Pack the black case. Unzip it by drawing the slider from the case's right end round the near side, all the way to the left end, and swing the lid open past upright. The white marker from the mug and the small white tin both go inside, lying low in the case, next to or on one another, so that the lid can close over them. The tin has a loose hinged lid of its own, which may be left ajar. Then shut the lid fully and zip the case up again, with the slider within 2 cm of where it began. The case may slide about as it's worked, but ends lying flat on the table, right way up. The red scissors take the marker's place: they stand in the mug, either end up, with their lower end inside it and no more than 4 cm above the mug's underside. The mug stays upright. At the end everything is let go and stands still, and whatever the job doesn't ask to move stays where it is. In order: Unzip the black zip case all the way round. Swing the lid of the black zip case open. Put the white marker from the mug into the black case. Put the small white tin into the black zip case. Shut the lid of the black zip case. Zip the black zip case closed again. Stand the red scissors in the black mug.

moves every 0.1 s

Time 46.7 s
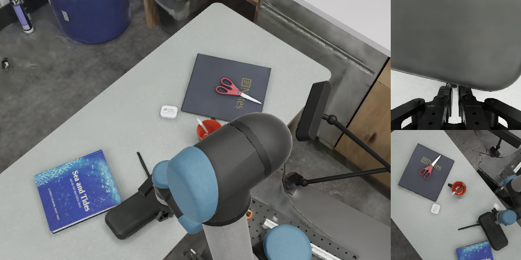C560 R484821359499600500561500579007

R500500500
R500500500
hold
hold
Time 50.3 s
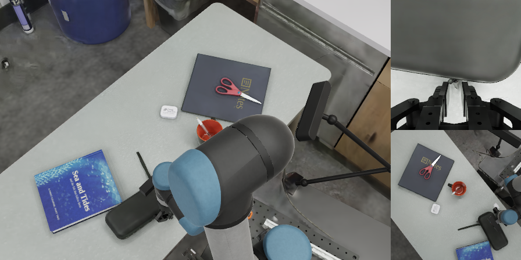C560 R484821358500600501567500574015

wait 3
R499500501
R499500502
hold
hold
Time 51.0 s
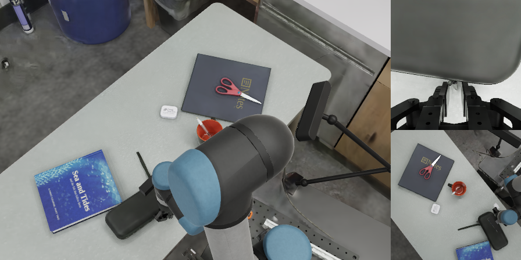C560 R484820359500600501567499574015

R499500500500500500485
R499500500500500500485
R500500500500500500487
R500500500500500500494
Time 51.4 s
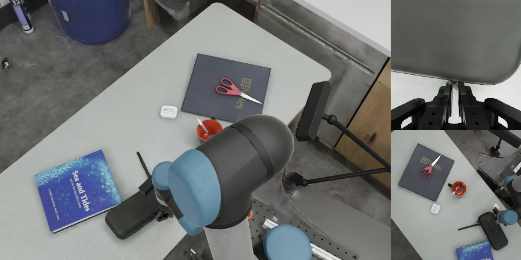C560 R484820359500600501567499574007

R500500500500500500494
R500500500500500500494
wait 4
R500501500
R500501499500499500494
R500502498
R500502498
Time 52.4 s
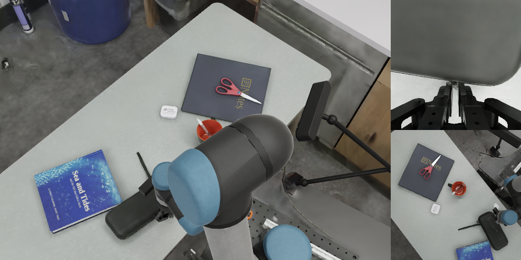C560 R484821359500600501567499574007

R497502495
R493501493
R490501491
R490501492
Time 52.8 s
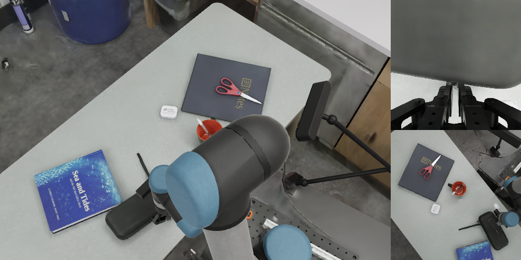C560 R482821356500600501567499575007

R490501492
R491501492
R494501494
R494501495
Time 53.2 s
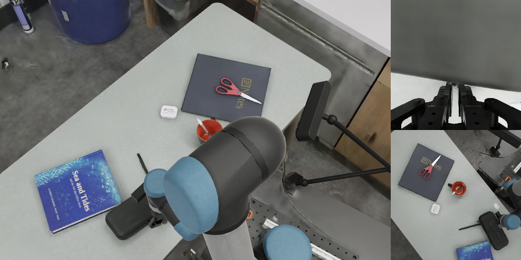C560 R479821354500600501567499575007

R494501495
R493501494
R494500495
R494500496
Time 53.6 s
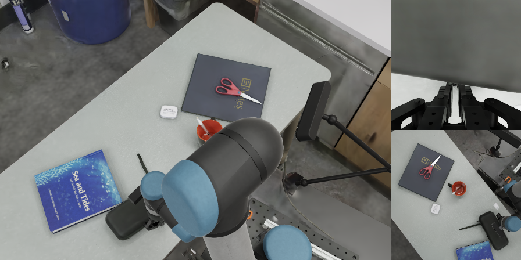C560 R477821352500600501567499575007

R495500496
R495501496
R496501496
R496501497
